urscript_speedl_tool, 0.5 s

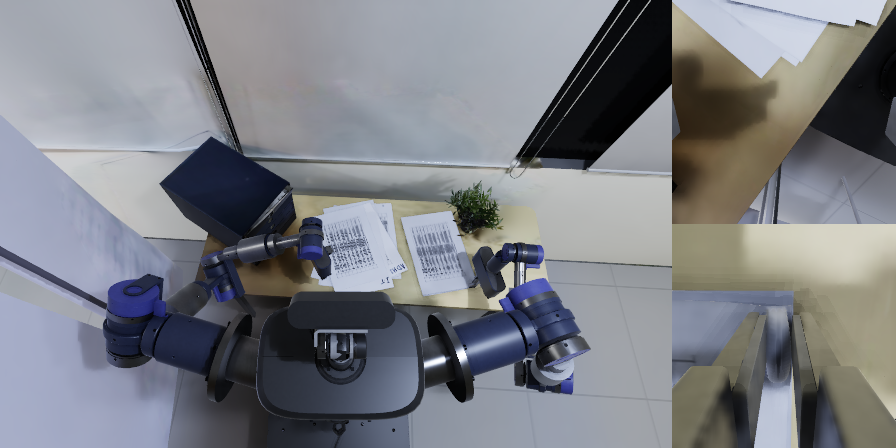R 515 1390 458, 1 100 1, 18 1 -98, 10. L -71 1253 479, 0 100 0, 45 0 -89, 90. Camera 1420, -1 89 45, 100 1 0

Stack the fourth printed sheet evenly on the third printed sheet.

speedl(in_tool([0.000, 0.000, 0.000, 0.01, -0.01, 0.00]), a=5) # right
rq_move(171) # right
speedl(in_tool([0.000, 0.000, 0.000, 0.00, 0.00, 0.00]), a=5) # left
rq_move(2) # left
